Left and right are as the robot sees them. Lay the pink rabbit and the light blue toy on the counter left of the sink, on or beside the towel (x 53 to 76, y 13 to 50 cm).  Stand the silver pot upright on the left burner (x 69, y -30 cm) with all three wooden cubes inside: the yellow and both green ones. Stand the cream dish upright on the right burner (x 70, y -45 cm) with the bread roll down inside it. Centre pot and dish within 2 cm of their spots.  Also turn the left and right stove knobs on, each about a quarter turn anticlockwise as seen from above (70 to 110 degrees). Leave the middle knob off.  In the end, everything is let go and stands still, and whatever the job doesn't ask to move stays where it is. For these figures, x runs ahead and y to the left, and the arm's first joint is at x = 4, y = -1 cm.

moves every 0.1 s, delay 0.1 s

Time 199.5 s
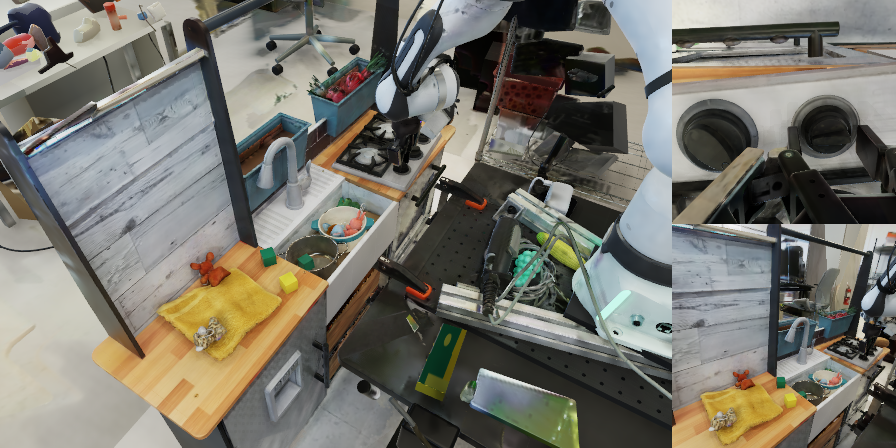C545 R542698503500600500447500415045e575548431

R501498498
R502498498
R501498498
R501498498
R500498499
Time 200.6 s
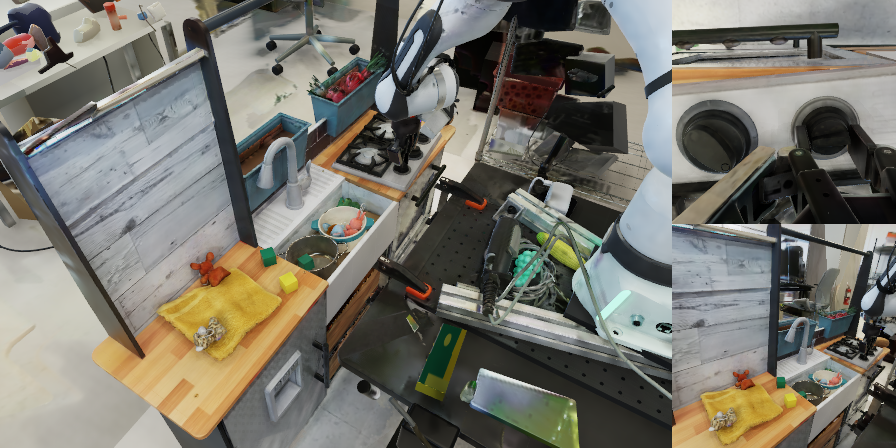C545 R542698502501600499447500415034e575548431

R501498500500500500466
R501498500500500501467
R501498500
R501498500
R501498500
R501498500
R501498500
R501498500
R501498500500488501490
R500498500500477501490
R499498499500457501490
R498499499500441501490
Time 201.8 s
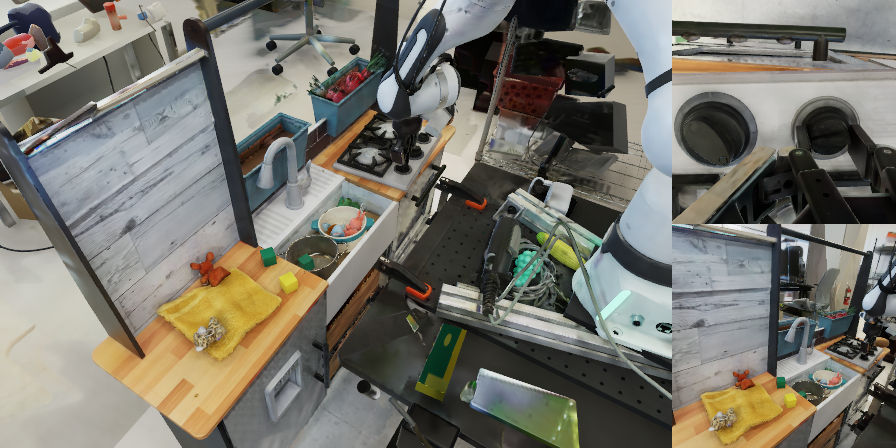C545 R543698502501600499472500404034e579547433

R498499500500431501490
R499499500500427501490
R499499500500425501490
R498499501500424500490
R498500501500435500490
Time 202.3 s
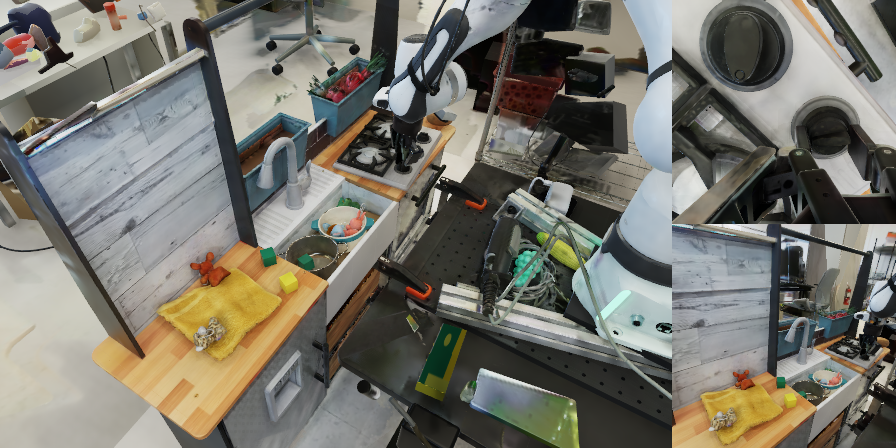C545 R543697502501600500560500420034e586547436

R498501501499446500490
R497503501499466500490
R497504501499481500490
R496505501500491500490
R496505501500495500490
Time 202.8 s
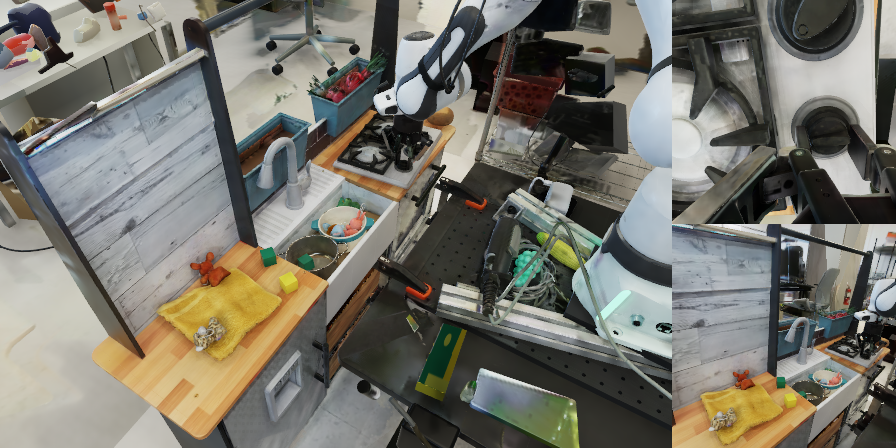C545 R544697502500600500584500446034e591547438

R496505501500497500490
R496505501
R496505501
R496505501
R497505501
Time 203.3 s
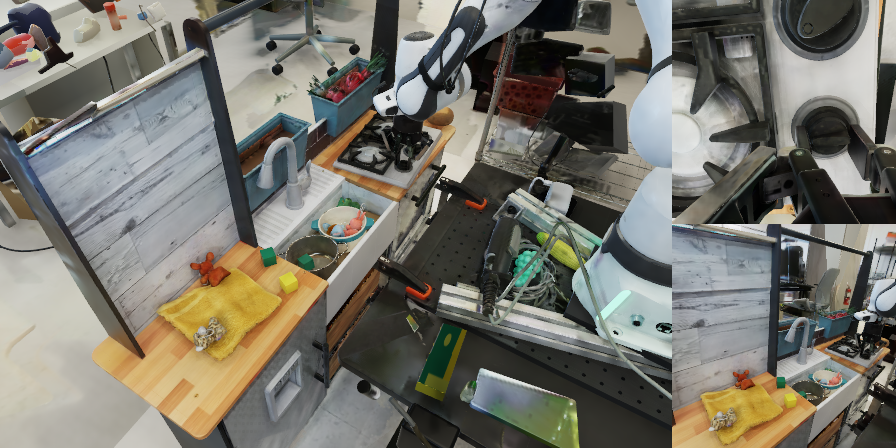C545 R543697502500600500586500448034e591547438

R497505501
R498503502
R499502502
R499500502
R499499502
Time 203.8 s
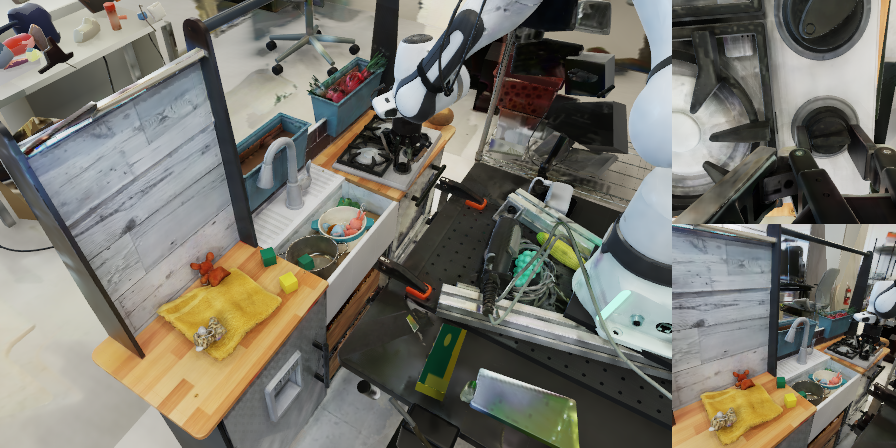C545 R543698502500600500586499449033e590549438

R499499502
R499499502
R500499502
R501499502
R502499501
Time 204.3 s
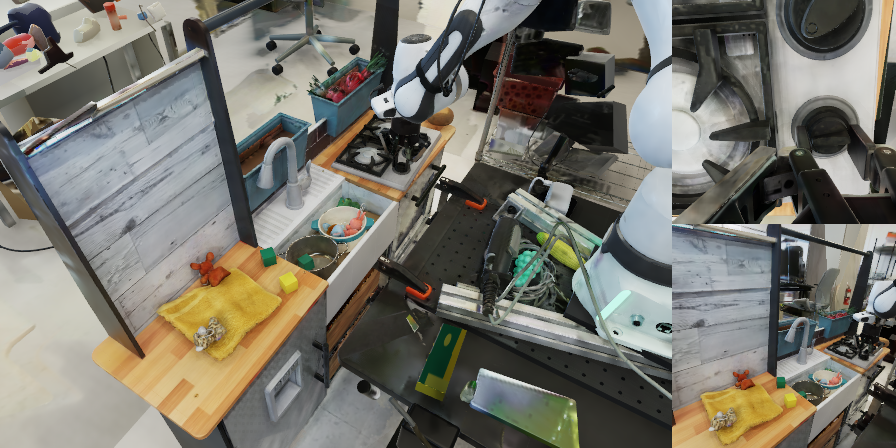C545 R542698502500600500586500449033e590549438

R502499501
R502499501
R502499500500500500514
R502499500500500500511
R501499500500500500511
R501500498499500500505
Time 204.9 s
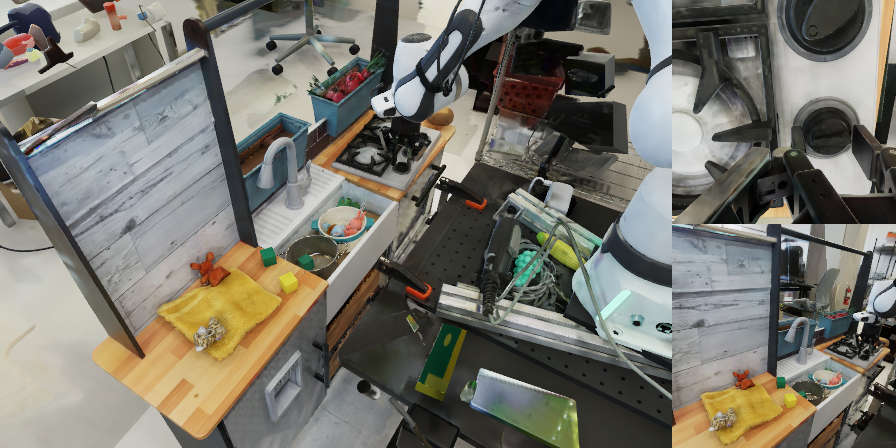C545 R542697503500600501586500449045e590549438

R502502495
R502502494
R502502494
R502502495
R501501496
